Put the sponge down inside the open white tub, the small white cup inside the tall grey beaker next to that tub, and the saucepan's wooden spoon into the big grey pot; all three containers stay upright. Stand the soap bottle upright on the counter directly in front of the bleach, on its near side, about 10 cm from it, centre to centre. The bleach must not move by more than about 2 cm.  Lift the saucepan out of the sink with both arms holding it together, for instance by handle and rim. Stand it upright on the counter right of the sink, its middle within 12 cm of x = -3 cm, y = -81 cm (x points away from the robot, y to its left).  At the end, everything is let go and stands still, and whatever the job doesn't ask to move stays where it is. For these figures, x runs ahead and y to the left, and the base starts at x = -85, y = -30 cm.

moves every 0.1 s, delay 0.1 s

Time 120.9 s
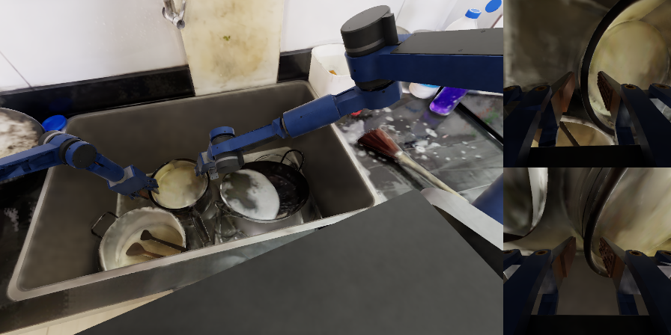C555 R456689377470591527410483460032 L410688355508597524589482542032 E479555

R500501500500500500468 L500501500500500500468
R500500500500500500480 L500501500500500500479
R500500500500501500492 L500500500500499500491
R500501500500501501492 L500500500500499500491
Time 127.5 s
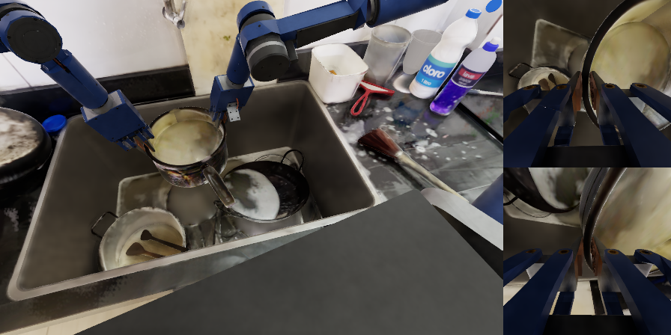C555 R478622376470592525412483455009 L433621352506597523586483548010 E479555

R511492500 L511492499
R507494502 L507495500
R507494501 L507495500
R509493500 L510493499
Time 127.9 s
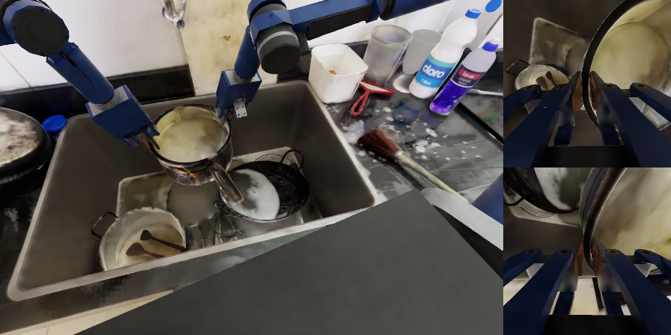C555 R481619376469592525413483454009 L437618351506597523585483549010 E479555

R511492500500498500492 L512492499501499500491
R511492500 L512492499
R510492501 L512492499
R511492501 L512492499
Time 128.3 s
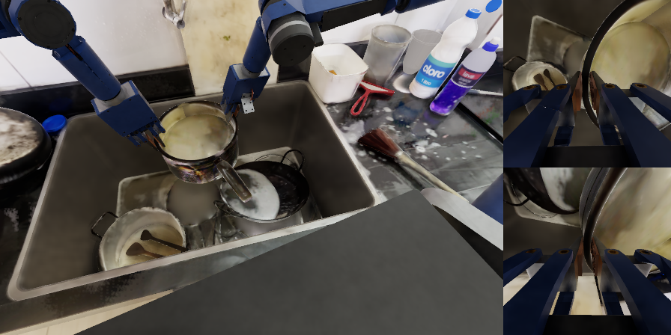C555 R486616376469592524414483453009 L442615350506597523585483550010 E479555

R511491501501499500492 L512492499500500500491
R507494501 L508495499
R507494501 L508495499
R509493500500498500492 L510493499500499501491
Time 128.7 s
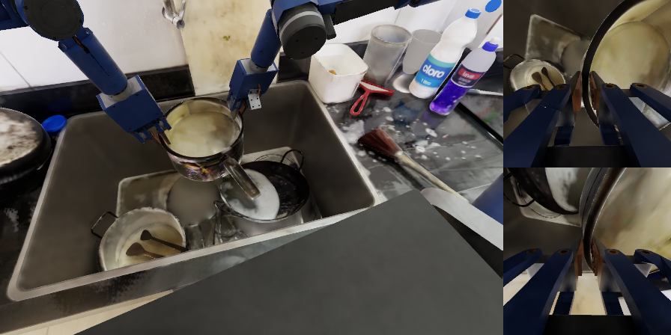C555 R489613376469592524414483452009 L445613350506597523584483551010 E479555

R511492500 L512492499
R511492500 L512492499
R511491501 L512492499
R510492501 L511492499500500500491
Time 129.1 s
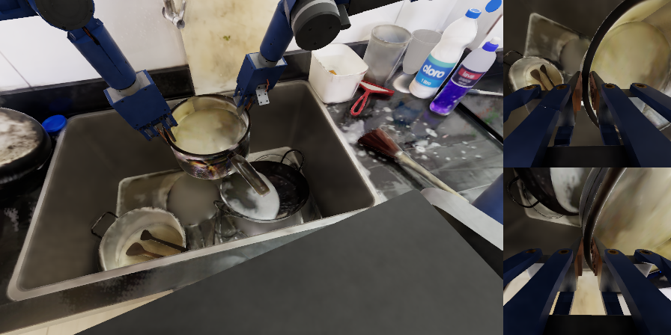C555 R494610376469592524414483451009 L451609349505597523584483552010 E479555

R511492500500498500492 L512492499
R507494501 L508495499
R507494501 L507495499501500500491
R509493500 L510493499
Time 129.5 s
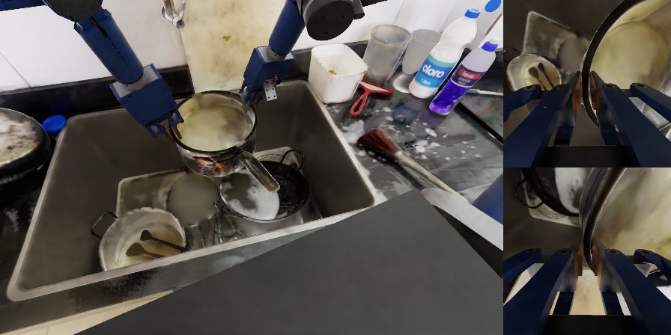C555 R498607376468592523415483450009 L454606349505597523583483553010 E479555

R511492501 L512492499
R511492500500499500492 L512492499500500500491
R511491500 L512492499
R510492501501498500492 L511492499500499500491
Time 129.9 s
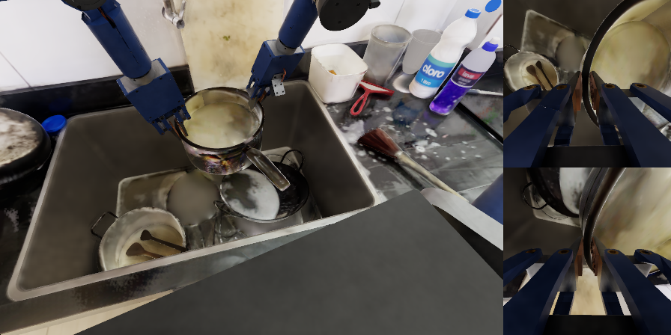C555 R502604376468592523415483450009 L459604348505597523583483553010 E479555

R510492501 L511492499
R507494501 L508495499
R507494500 L508495499
R510493500 L510493499
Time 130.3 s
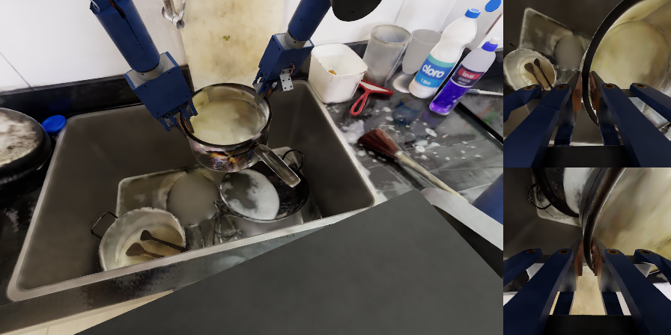C555 R506601376468592523416484448009 L463601348505597523582483554010 E479555

R511492500500498500492 L512492499500499501491
R510491500 L512492499
R511491501 L512492499
R511492501 L512492499
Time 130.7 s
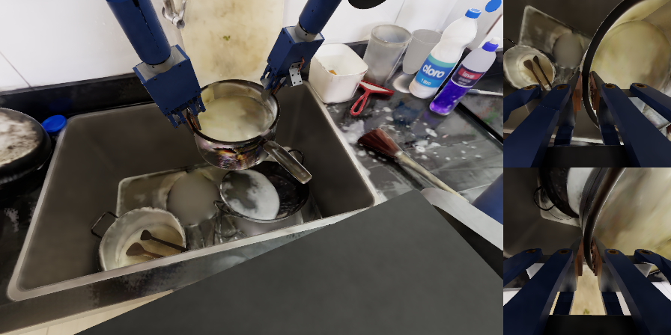C555 R511598376468592522417483447009 L468597347504597523581483556010 E479555

R511492501 L512492499501500500491
R506495500500499500492 L507495499
R507494500 L507495499
R510493500500499500492 L510493499
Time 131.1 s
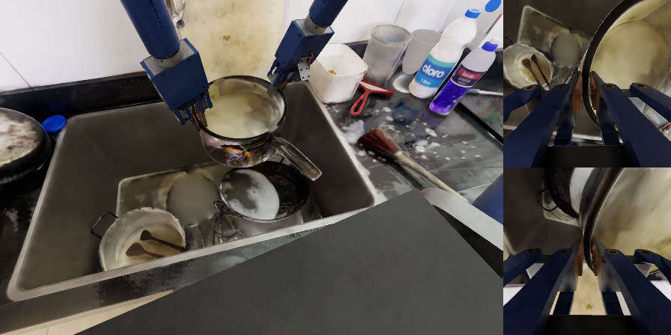C555 R514595375468592522417483447009 L472595347504597524581483556010 E479555

R510491501501498501492 L512492499500499500491
R510492500 L512492499
R511492500 L512493499
R511492501 L511493499
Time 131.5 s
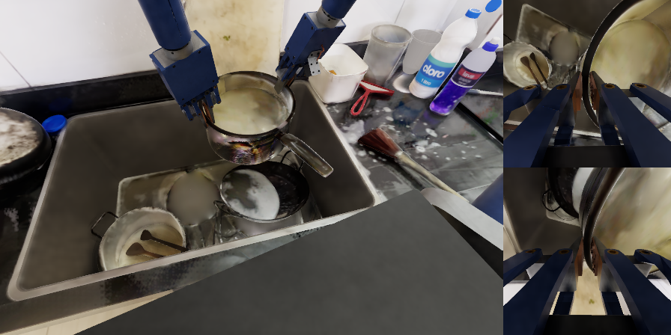C555 R518592375467592522418483446009 L477592346504597524580483557010 E479555

R510492501500498500492 L511492498
R507494500 L508495499
R502497500 L503498500
hold
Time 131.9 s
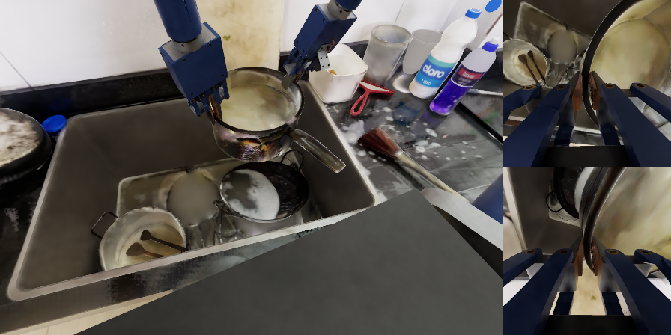C555 R522590376467592521418483445009 L480589346504597524580483557010 E479555

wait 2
B501496494
B501491489
B501486484
B501482481
B500480480
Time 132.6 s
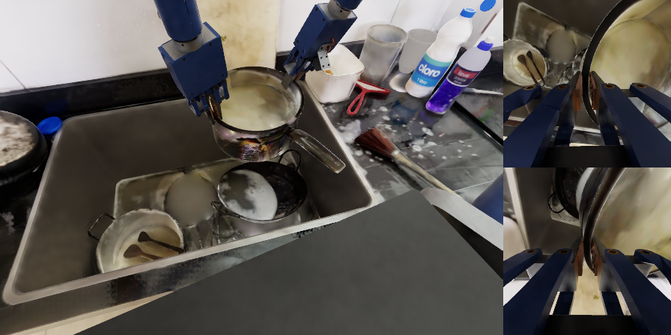C555 R524589376467592521418483445009 L482589347504597524581483556009 E479555

B501480479
B501480479
B501480479
B501480479
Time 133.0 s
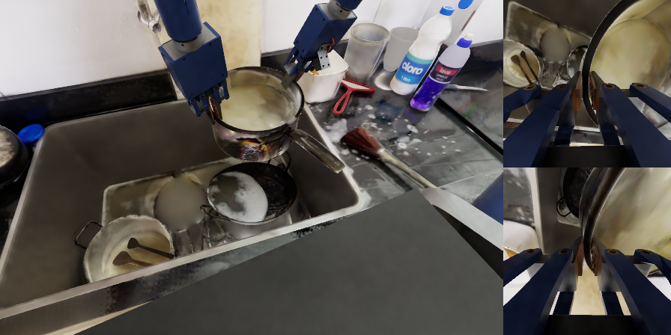C555 R523589377467592521418483445009 L482588347504597524581483556009 E479555

B501480480
B501480480
B501480480
B501480479
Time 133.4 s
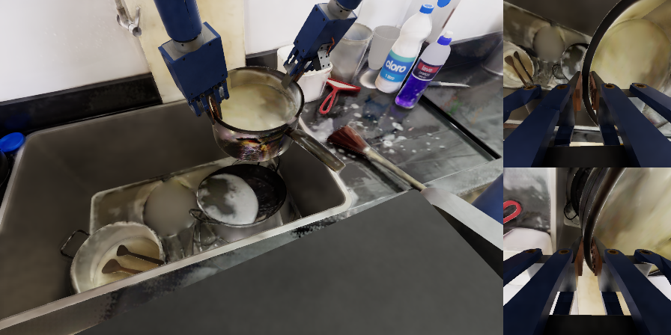C555 R524591376467592521418483445009 L482590347504597524581483556009 E479555

B501481479
B501481479
B501481479
B501480480
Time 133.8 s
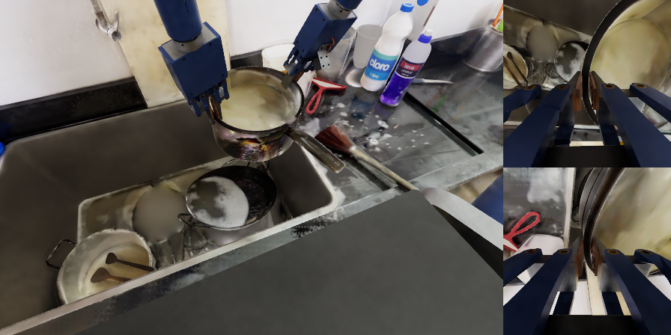C554 R524589376467592521418483445009 L483589347504597524581483556009 E479555

B501480480
B501480480
B501480479
B501480479
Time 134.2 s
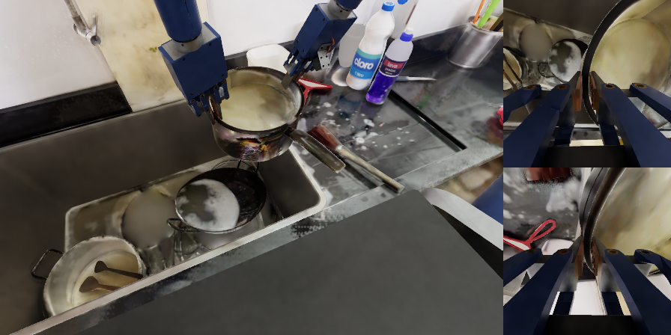C554 R524592379467592521419483444009 L482591350504597524580483557009 E479555

B501480479
B501480479
B501480479
B501481479
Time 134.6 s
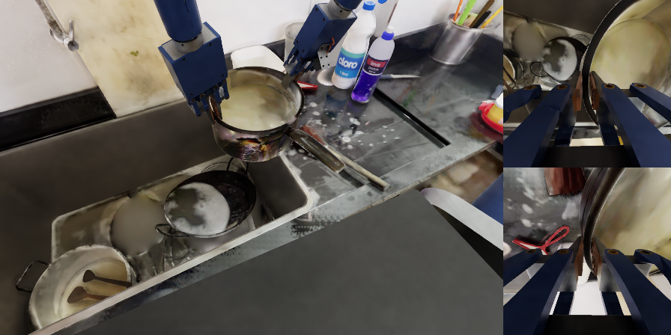C555 R524588373467592521419483444009 L482587343504597524580483557009 E479555

B501481479
B501481480
B501480480
B501480480
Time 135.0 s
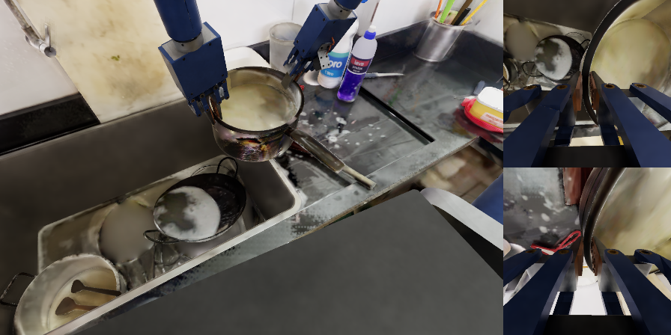C555 R520592373467592521418483445009 L478591344504597524581483556009 E479555

B501480479
B500480479
B500480479
B500480479
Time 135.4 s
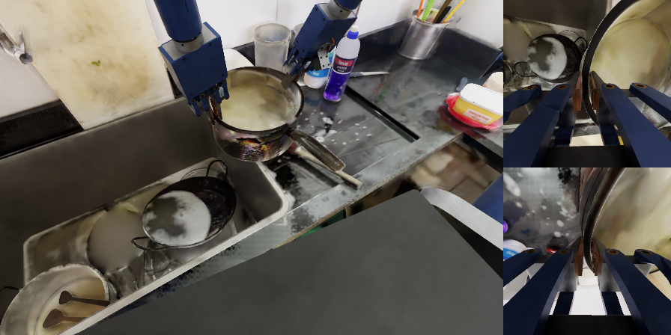C555 R522591375467592522418483446009 L480590346504597524581483556009 E479555

B499480480
B499480480
B499480479
B499480479
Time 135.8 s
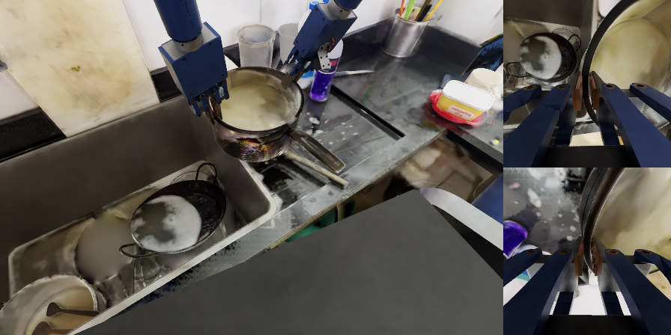C554 R524589378467592521418483445009 L483589349504597524581483556009 E479555

B499480479
B499480479
B499480480
B500481480
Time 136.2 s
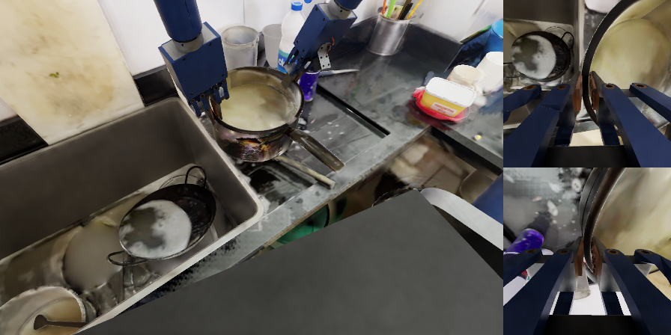C554 R523588378467592521418483445009 L481587349504597524581483556009 E479555

B500481479
B500481479
B499480479
B499480479
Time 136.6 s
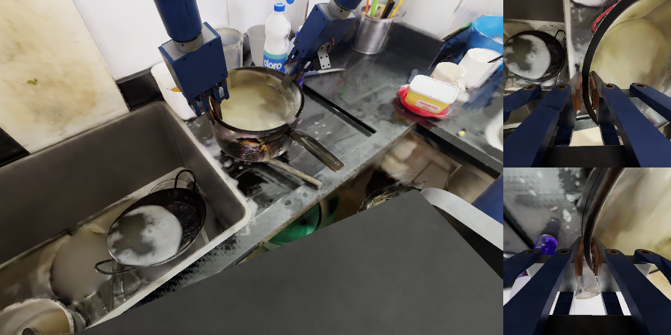C555 R527593378467592521419483444009 L485592348504597524581483557009 E479555

B499480479
B499480480
B499480479
B500480479
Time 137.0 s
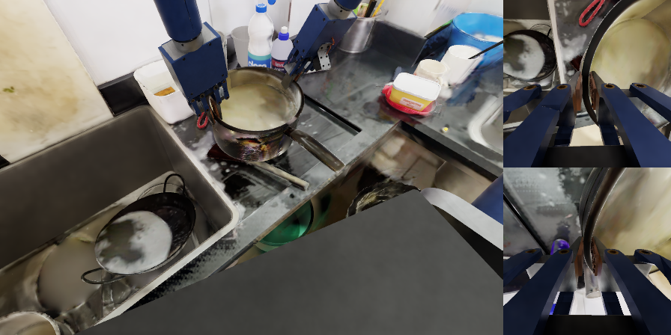C555 R521590378467592521418483445009 L479589349504597524581483556009 E479555

B500480479
B500480479
B499480480
B499480480
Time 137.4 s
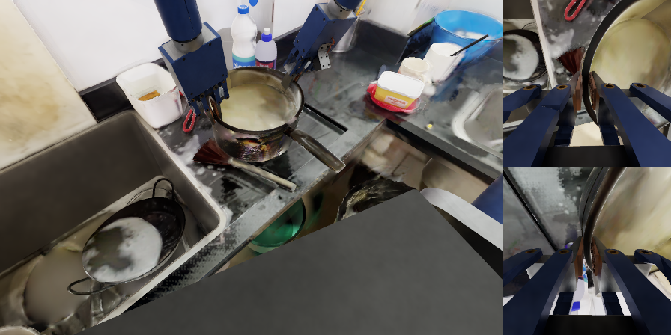C555 R522588375467592521419483444009 L480588346504597524581483557009 E479555

B499480480
B500480479
B500480479
B500480479
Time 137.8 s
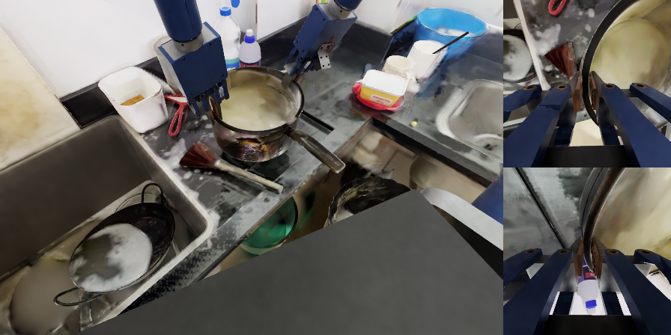C554 R522590378467592521418483445009 L481589349504597524581483556009 E479555

B500480479
B499480480
B499480480
B499480479
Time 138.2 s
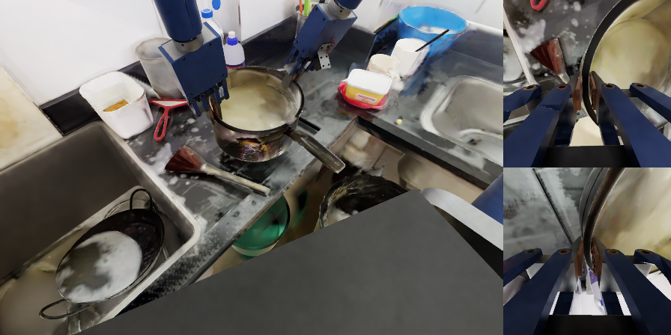C555 R522590376467592521419483444009 L481590346504597524580483557009 E479555

B500480479
B500485485
B500490491
B500494495
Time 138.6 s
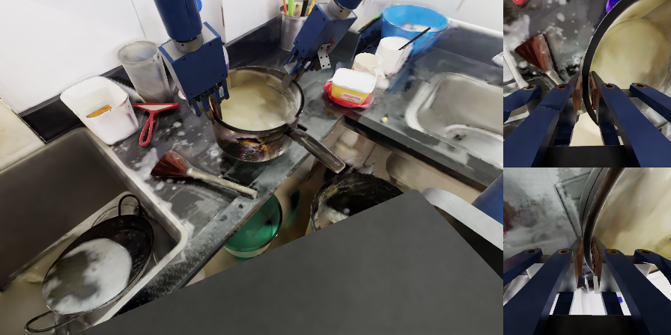C555 R521586376467592521418483445009 L479585346504597524581483556009 E479555

hold
hold
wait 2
R497504504 L497504504
R494507508 L494507508
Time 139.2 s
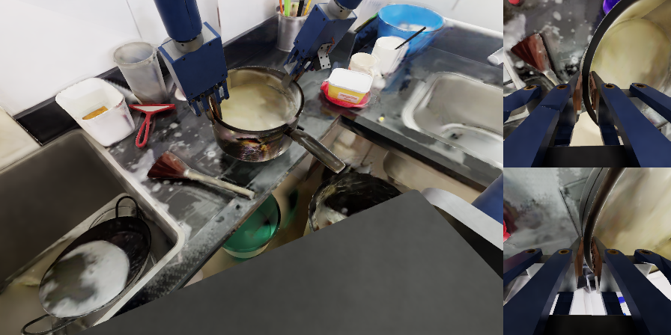C555 R519586376467592521419483444009 L478586346504597524581483557009 E479555

R494509510 L493509509
R494509509 L493509510
R494508509 L494508509
R494508508 L494507508
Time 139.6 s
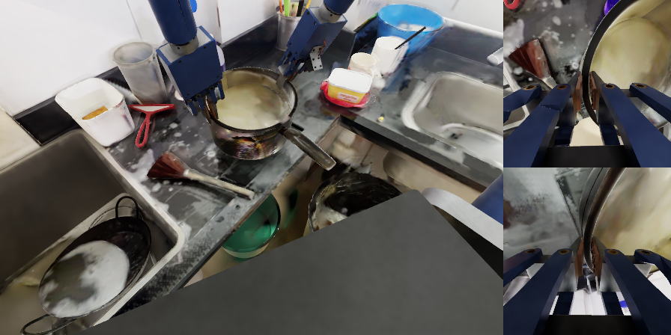C555 R516590380466592521419483444009 L475589351504597524581483557009 E479555

R494507507 L494507507
R495506506 L495506506
R496506505 L496505506
R497505504 L497505504
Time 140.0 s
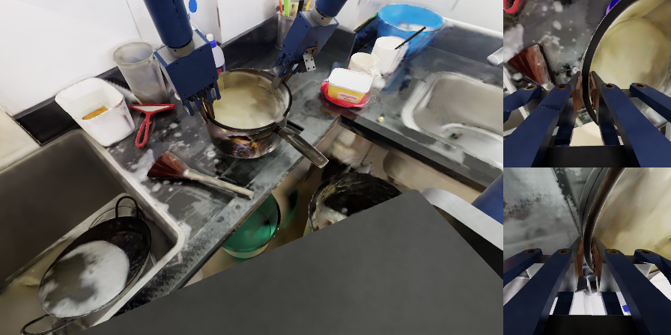C555 R516596382466592521419483444009 L475595353504597524581483557009 E479555

R499506502 L499506501
R500507500 L500506500
R500507499 L500506500
R500506500 L500506500
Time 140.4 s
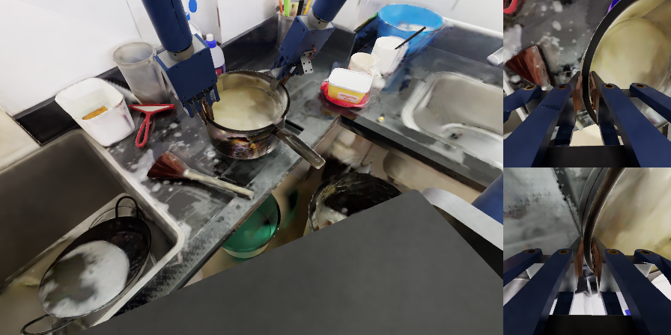C555 R515598383466592521419483444009 L474598353504597524581483557009 E479555

R501505500 L500506500
R501505500 L500505500
R500505500 L500505500
R500504500 L500505500
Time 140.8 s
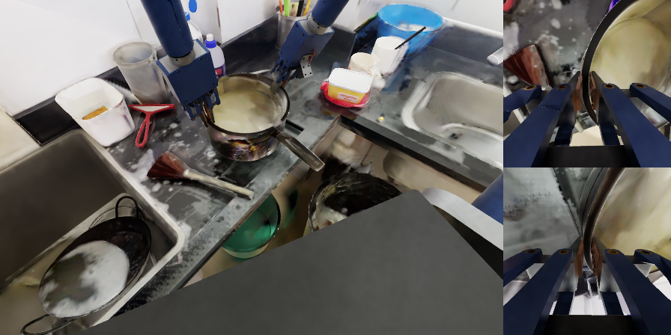C555 R516600383466592521419483444009 L474600353504597524581483557009 E479555

R500504500 L500504500
R500504499 L500503500
R500504499 L500503499
R500503500 L500503500
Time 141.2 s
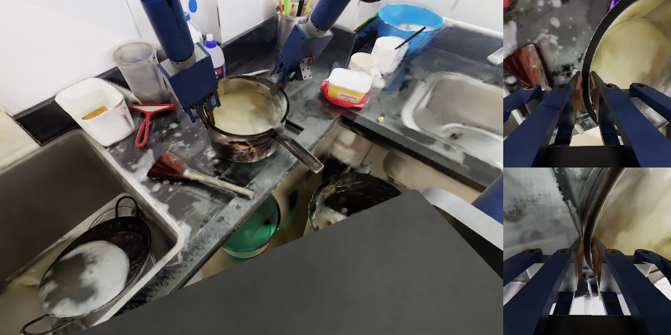C555 R516602383466592521419483444009 L474601353504597524581483557009 E479555

R500503500 L500503500
R500503500 L500503500
R500503500 L500503500
R500503500 L500503500
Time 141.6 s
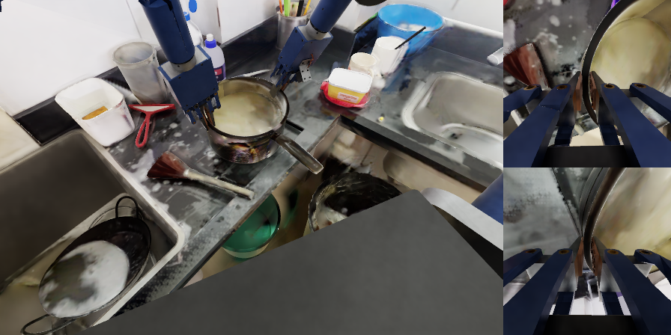C555 R516603383466592521419483444009 L474602353504597524581483557009 E479555

R500503499 L500503500
R500503500 L500503500
R500503500 L501503500
R501503499 L501503500
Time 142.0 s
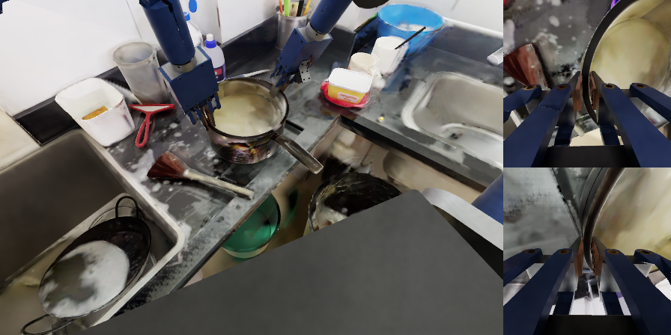C555 R515603383466592521419483445009 L474602354504597524581483557009 E479555

R501503499 L500502499
hold
hold
hold
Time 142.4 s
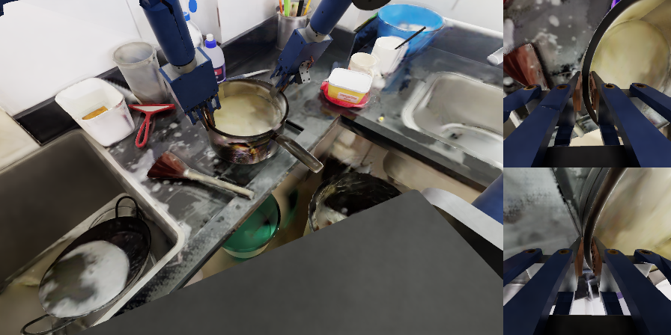C555 R515604383466592521419483445009 L474603354504597524580483557009 E479555

hold
R500500500500500500526 L500501500500499500525
R500500500500500500526 L500501500500499500525
R500500500500500500521 L500501500500501500521
L500500500500500500505
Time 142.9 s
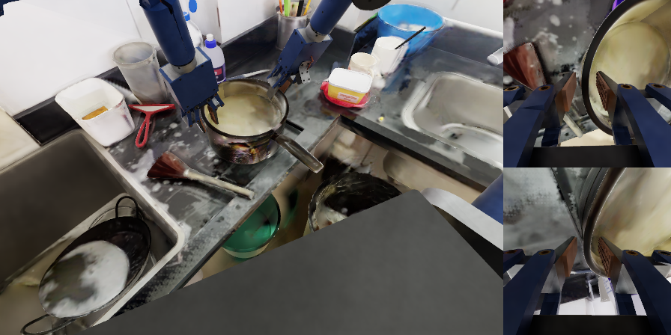C555 R515604384466592521418483445033 L474603354504597524580482558032 E479555

hold
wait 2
R502495499 L500495498
R504490497 L500489497
R504487497 L500486497
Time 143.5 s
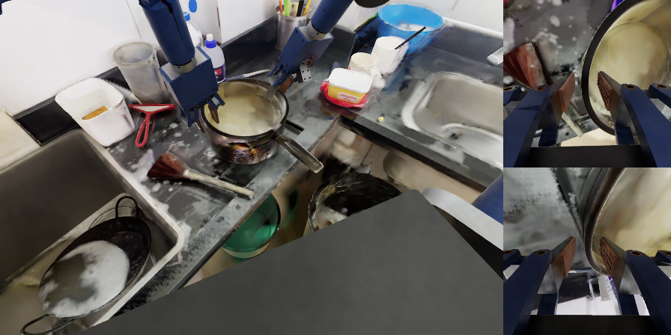C555 R516601384466592522418483446033 L474601353504597524580482558032 E479555

R504487497 L499486497
R504487497 L499486498
R503490498 L500490498
R503490498 L500490498
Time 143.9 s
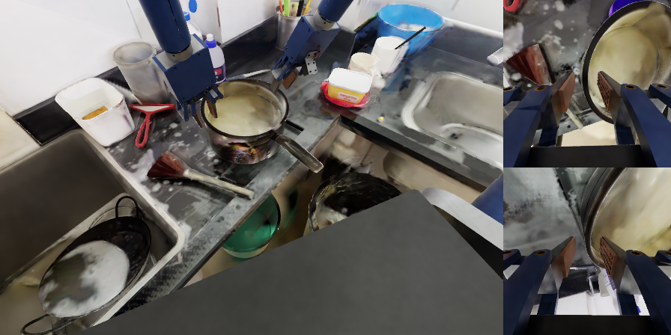C555 R518596382466592522418483446033 L474596352504597524579482558032 E479555

R504488497 L499487498
R505487498 L499486497
R505487498 L499486497
R504487497 L499486497
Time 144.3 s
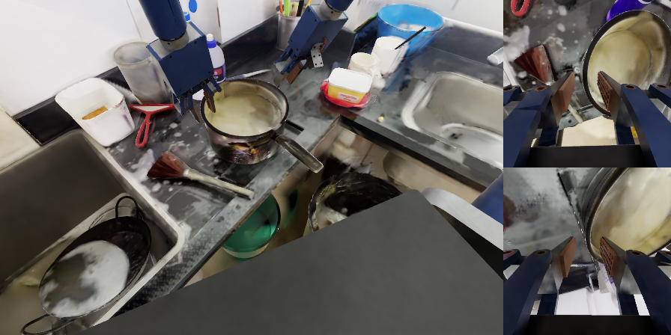C555 R520591381466592522418483446033 L473590351504597524579482558032 E479555

R503490498 L500490498
R501496499 L500496499
hold
hold
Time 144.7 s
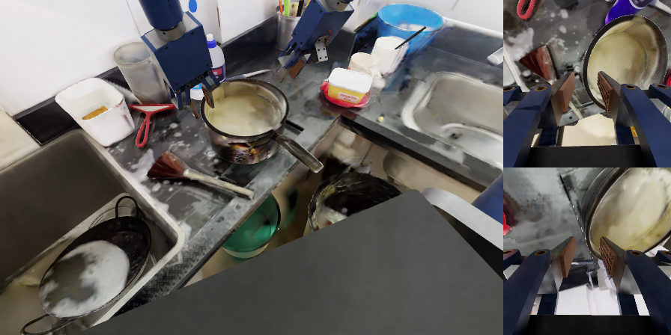C555 R521589381466592522418483446033 L473588350504597524579482558032 E479555

hold
hold
hold
hold
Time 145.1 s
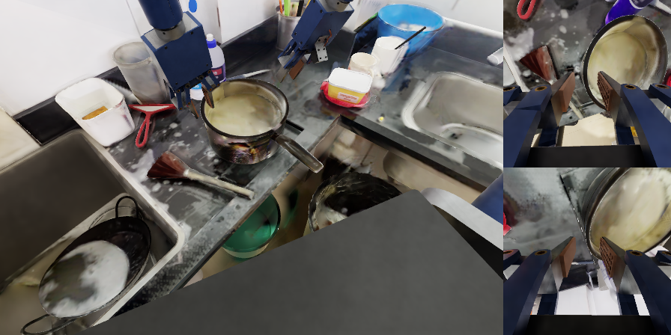C555 R521589381466592522418483446033 L473588350504597524579482558032 E479555

hold
hold
hold
hold
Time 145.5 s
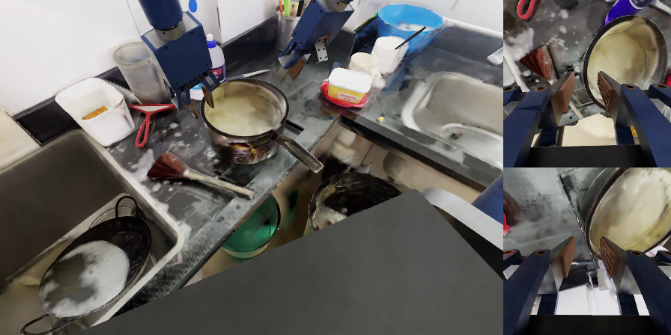C555 R521589381466592522418483446033 L473588350504597524579482558032 E479555

hold
hold
hold
hold
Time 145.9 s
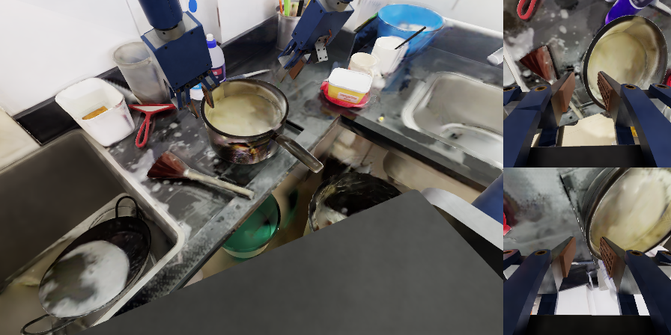C555 R521589381466592522418483446033 L473588350504597524579482558032 E479555

done
